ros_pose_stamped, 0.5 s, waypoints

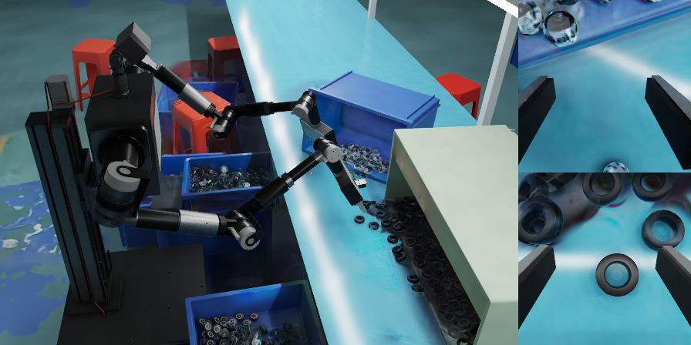R 751 -126 67, 53 1 -85, 1 -100 0, 53. L 708 214 57, 30 15 -94, 43 -90 -1, 48. Camera 212 -1491 1172, 11 82 -56, 99 -14 0
right_pose: {position: {x: 0.7506, y: -0.1264, z: 0.0668}, orientation: {x: -0.961, y: -0.005, z: -0.275, w: 0.002}}
right_gripper: {position: 0.0535}
left_pose: {position: {x: 0.7081, y: 0.2140, z: 0.0570}, orientation: {x: -0.961, y: -0.217, z: -0.167, w: 0.042}}
left_gripper: {position: 0.0480}

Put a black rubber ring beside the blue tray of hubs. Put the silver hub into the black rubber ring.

right_pose: {position: {x: 0.7510, y: -0.1287, z: 0.0663}, orientation: {x: -0.962, y: -0.004, z: -0.274, w: 0.002}}
right_gripper: {position: 0.0523}
left_pose: {position: {x: 0.6592, y: 0.1889, z: 0.0548}, orientation: {x: -0.985, y: -0.011, z: -0.172, w: 0.004}}
left_gripper: {position: 0.0464}
